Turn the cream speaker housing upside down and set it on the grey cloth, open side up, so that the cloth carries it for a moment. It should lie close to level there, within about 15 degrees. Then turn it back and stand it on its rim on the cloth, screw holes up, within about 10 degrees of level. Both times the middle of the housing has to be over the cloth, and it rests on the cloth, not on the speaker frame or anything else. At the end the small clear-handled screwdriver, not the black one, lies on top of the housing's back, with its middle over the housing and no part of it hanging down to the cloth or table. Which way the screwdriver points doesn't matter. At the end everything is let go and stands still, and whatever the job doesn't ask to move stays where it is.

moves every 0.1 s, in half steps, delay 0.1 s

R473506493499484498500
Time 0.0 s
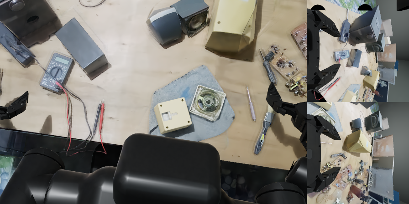C580 R595738311489559580599501513108e573722187 L398743310542561568586497450108e414719197

R448512485497468495500
R438522477494462493500
R438522477494460493500
R438522477495460495500e561458471
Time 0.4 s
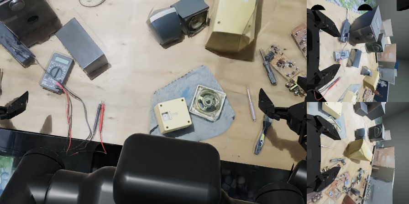C580 R585739309474560575594498534108e578718182 L398743310542561568586497450108e414719197

R438520477495462495500e561458479
R442524476494462493500
R436522478494460493500
R438520477494462493500
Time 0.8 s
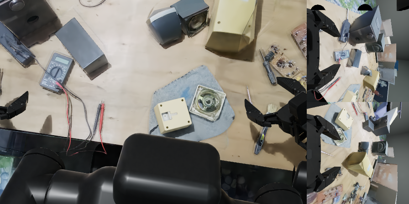C580 R572743305456564564580496559108e590711179 L398743310542561568586497450108e414719197

R438518477496462493500
R438520479496460493500
R438520479495460495500
R439516481497460495500
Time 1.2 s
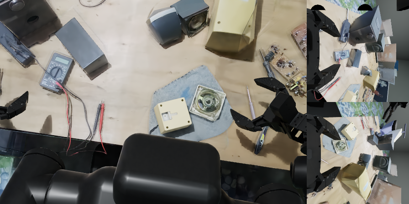C580 R558747300442568545557495582108e601706184 L398743310542561568586497450108e414719197

R439516481496460493500
R439516481496462493500
R440516483498462494500
R439516481498460494500
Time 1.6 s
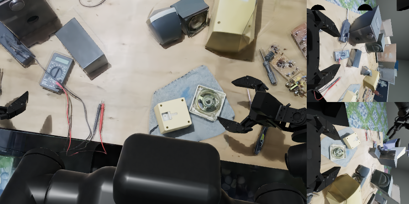C580 R545750296435572526533495594108e610703195 L398743310542561568586497450108e414719197

R441516481496460493500
R440514483496460493500
R440512485498460494500
R444512486498464494500
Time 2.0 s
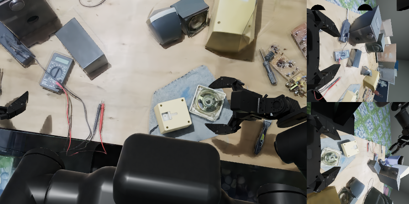C580 R534753292434575507508497600108e615703207 L398743310542561568586497450108e414719197

R454510490499470496500
R461506494499476496500
R477504498499486498500
R481502499500488500500
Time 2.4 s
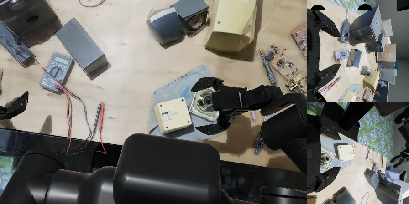C580 R526755289436577493488499599108e614706219 L398743310542561568586497450108e414719197

R482504496499488498500
R481504497499488498500
R483502498499490498500
R487502497500492500500
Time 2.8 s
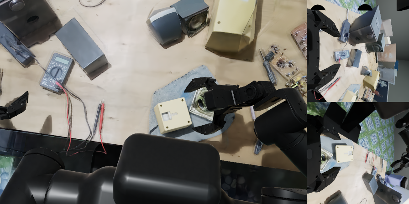C580 R522756288438577487480500598108e612707223 L398743310542561568586497450108e414719197

R487502497500494500500
R489504497499492498500
R487502497499492498500
R492500500
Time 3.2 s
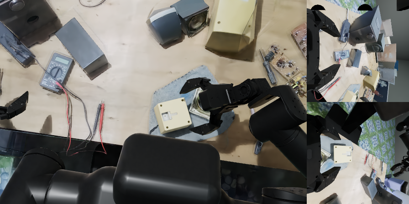C580 R520757287439578484475500597108e611709226 L398743310542561568586497450108e414719197

R496500501
hold
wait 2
R495524503
R493544504
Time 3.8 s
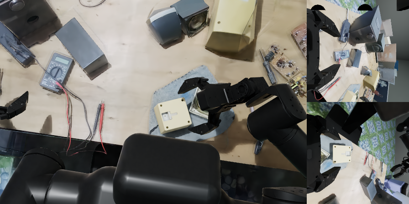C580 R519758288440578483473500596108e610710227 L398743310542561568586497450108e414719197

R492546502
R496526499
R491520496
R487520497
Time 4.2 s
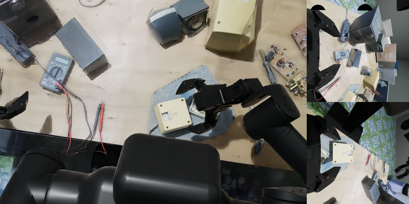C580 R518764288440578483474500596108e608711227 L398743310542561568586497450108e414719197

R486520493
R488516495
R493510496
R493508496
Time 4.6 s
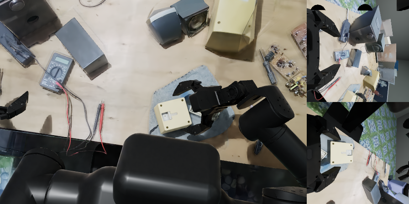C580 R515768287440578483473500596108e606713227 L398743310542561568586497450108e414719197

R491510498
R491512496
R491510496
R493508498
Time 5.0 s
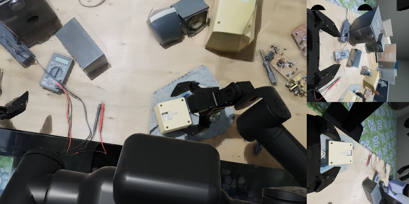C580 R514770287440578483473500596108e606714227 L398743310542561568586497450108e414719197

R495506497501500502460
R498502499501500502460
R499502498500500500462
R502500499500500500476
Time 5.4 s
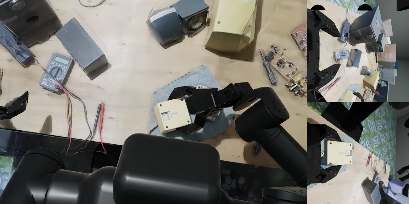C580 R513770287439578483473500596090e605714227 L398743310542561568586497450108e414719197

R502500499500500500475
R500500500500500500475
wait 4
R499474498
R499446498502500499490
R498444499511496503490
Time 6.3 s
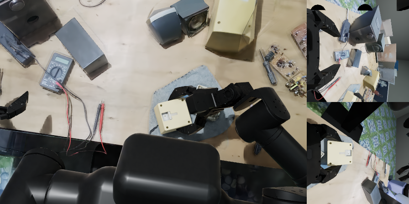C580 R513766286440578483473500596091e606713226 L398743310542561568586497450108e414719197

R496456499521494507490
R494474493525492510490
R491484490530490513490
R493490489532490512490
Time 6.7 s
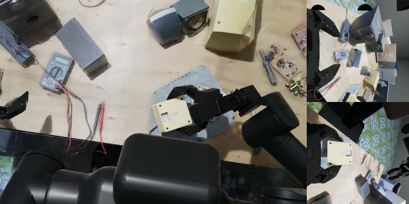C580 R512759286435576493469483594091e610710222 L398743310542561568586497450108e414719197

R492492488532490512490
R492492488532488512490
R494492487532488510490
R495494489532490510490
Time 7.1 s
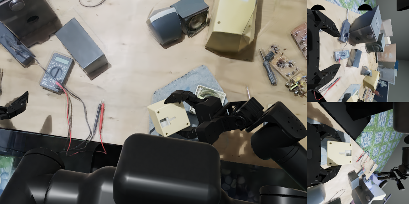C580 R509756285428570505465457583091e614705215 L398743310542561568586497450108e414719197

R492494488532490512490
R494494487532490512490
R495494489532490512490
R495494489532490512490
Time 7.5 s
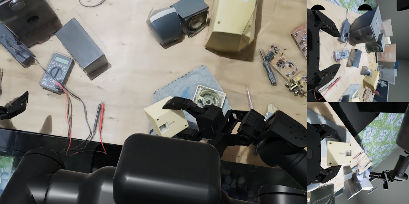C580 R507754283421560516464435567091e617701211 L398743310542561568586497450108e414719197

R493494489532490510490
R494492491532490510490
R494490491532488512490
R494492491532488512490
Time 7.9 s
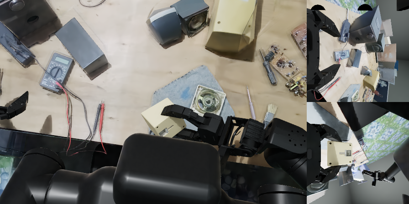C580 R506751281414546524467416543091e617700209 L398743310542561568586497450108e414719197

R492492494532490512490
R490490492532490512490
R490490492532490512490
R490488492533490514490
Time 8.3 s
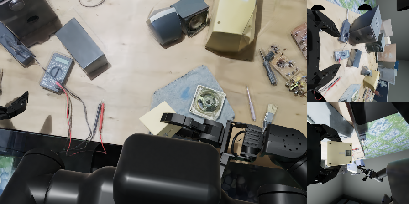C580 R504750280409533526471406521091e616701208 L398743310542561568586497450108e414719197

R492488492533490514490
R492490492532490512490
R490488494532490512490
R490488492535490513490
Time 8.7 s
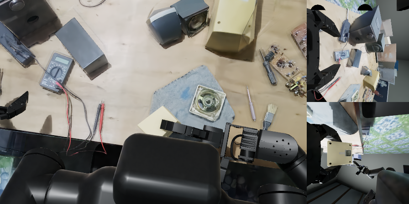C580 R502747277404516525481402492091e614704207 L398743310542561568586497450108e414719197

R488488495535490513490
R488488495532492512490
R488486495533492514490
R493492496519494509490
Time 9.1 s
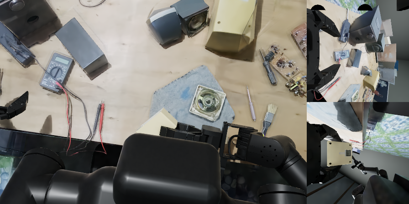C580 R500744275402501520492406466091e611707207 L398743310542561568586497450108e414719197

R497498503
R499498504
hold
hold
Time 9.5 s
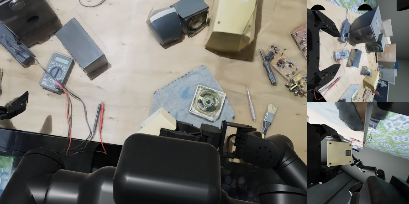C580 R500744276402500519493407464091e610708207 L398743310542561568586497450108e414719197

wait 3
L515504502499502496500e499500502
L554514508495508483500e495502505
L608524510490518463500e491504513
L654534504484526448500e488504516
L689534488478532440500e486506518
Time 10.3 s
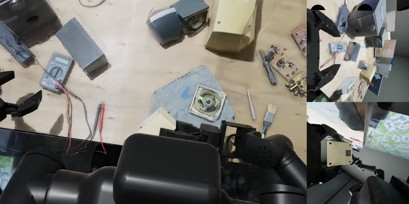C580 R500744276402500519494407464091e610708207 L413746312558554561579479443108e413719199

L709530462468536434500e487506520
L717520435459540432500e485506523
L705506409454542436500e485504521
L684494392451542441500e486504518
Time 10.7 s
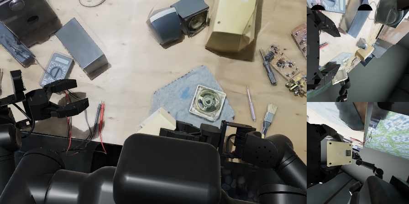C580 R500744276402500519494407464091e610708207 L461750300594525526535429440108e410720203

L654484386451540449500e490504515
L618480393458534460500e491502513
L583480415467526472500e492500508
L546488446479518483500e496500507
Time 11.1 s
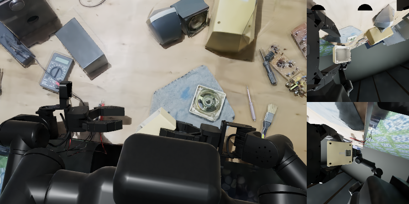C580 R500744276402500519494407464091e610708207 L487745279600497499497408461108e408720205

L517496477492508494500e499502504
L503500495
L502500499
hold
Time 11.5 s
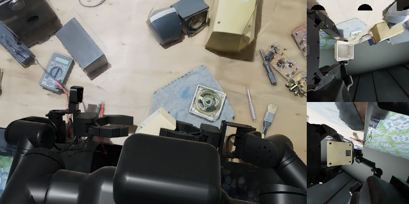C580 R500744276402500519494407464091e609709207 L489745276600495495493407464108e407720206

hold
R487500499
R477502498
R470502498
R474502497
R475500499
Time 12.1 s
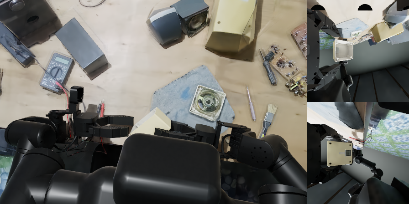C580 R495745276402500519493407464091e608711207 L489745276600495495493407464108e407721206

R471500502
R470500504
R474500503
R474502503
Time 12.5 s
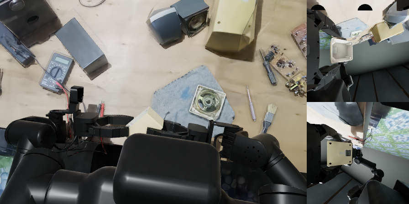C580 R490745276402499519494407464091e604714208 L489745276600495495493407464108e407721206

R472502503
R478500502
R490500501 L500500500500500500460e490496503
L500500500500500500460e490496503
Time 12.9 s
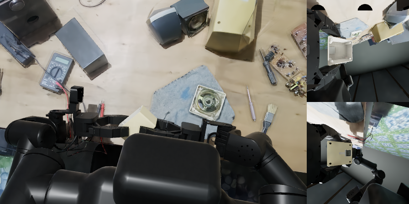C580 R485744277402499519494407464091e602716209 L489745276600495495493407464106e407721206

L498502499498500501461
L498502499498500501473
L498500499498500501472
L498500499500500500472
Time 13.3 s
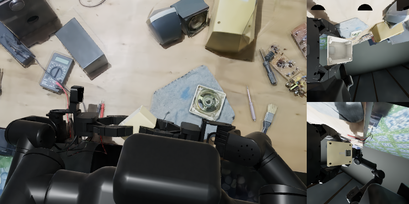C580 R485745277402499519494407464091e601716209 L489745276600495495493407464093e407720206

hold
hold
R500500500501500498518
R500500500501500498518
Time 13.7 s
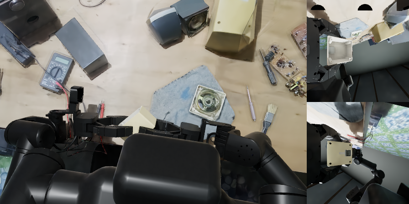C580 R485745277402500519494407464091e601716209 L489745276600495495493407464093e406720206

R502500499499500498516
R500500500500500500508
hold
hold
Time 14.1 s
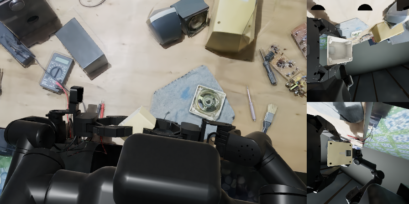C580 R485745277402500519493407464108e602716209 L489745276600495495493407464093e406720206

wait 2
R512500497
R524500496
R531502494
R529500494
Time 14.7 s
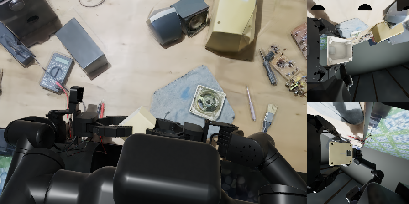C580 R489745276402500519493407464108e604714209 L489745276600495495493407464093e406720206

R529500494
R524500496
R526500495 L502502501
R527498493 L504502501502502501490
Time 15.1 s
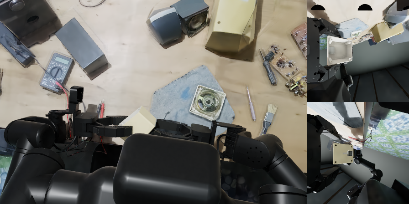C580 R493745275402500519493407464108e607712208 L489745276600495495493407464093e406720206

R529500494 L504502501505502503490
R529498494 L504502501507502502490
R522500496
R522498496500502500500 L510502499512508505490
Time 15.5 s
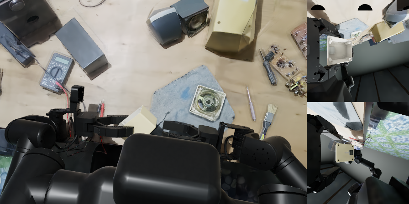C580 R498745274402500519493407464108e610708207 L489745276600496494494408462093e406720207

R528496497500504500500 L517506502522512511490
R522498496 L515502502517510508490
R520498497500504500500 L516504500519512509490
R522496498 L521510501529516515490
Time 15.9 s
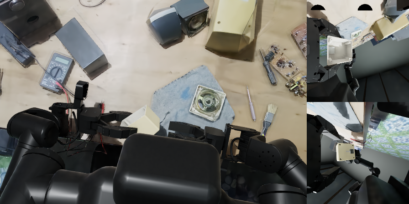C580 R503744274402500521492407464108e613705205 L492747276599504487497412452093e403720211

R526498495500504500500 L525508501533518516490
R526496497502506499500 L527506501531518514490
R526496495502506501500 L527506501531518514490
R526496495 L525508501533518514490
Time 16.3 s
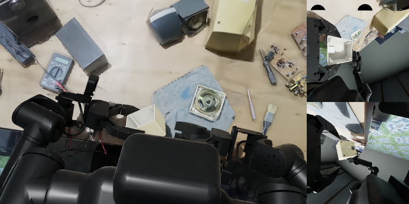C580 R508743274403500525491408463108e615701203 L496750276596519478500425434093e400721218

R526498495500504500500 L525508501533518514490
R527496499500506500500 L525508501531518514490
R524496496500506500500 L525506501531518514490
R524496496 L525508501531518516490
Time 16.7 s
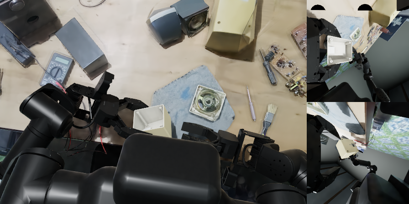C580 R513743274404499528490408462108e617697201 L501752277589536473499442419093e397720226

R526496495500504500500 L527508501533518516490
R526496497502506499500 L527508501533518514490
R524496496 L527506499531518514490
R524496496501504502500 L525506500531518516490
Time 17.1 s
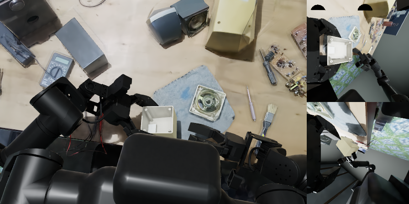C580 R518742273405499532488408462108e620693199 L505755277581553473494462408093e395720236

R527496499501506502500 L525506501531520516490
R526498497500506500500 L525508501531520514490
R516500498 L516504500519512507490
R514500496 L514504498517510508490
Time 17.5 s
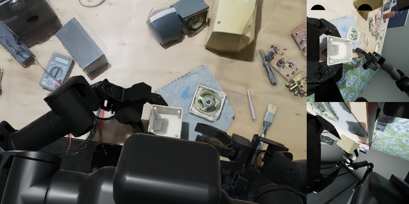C580 R523741273406498535487409461108e622689198 L510757277571566476484482403093e396720248

R516496498500502500500 L516508504522510511490
R518498497500504500500 L516502500519512509490
R512498497 L512506499514510507490
R510498497 L509510502512506505490
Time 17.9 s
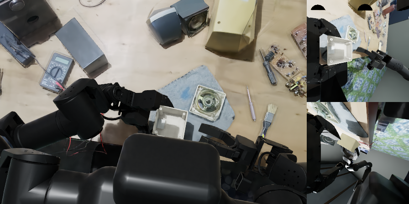C580 R525741273407498537487409461108e622687198 L512758278565573480479492402093e398719254

R508498500502502499500 L509512502510506506490
R508500498 L506510500510506506490
R505500497 L506508500507504502490
L504508501
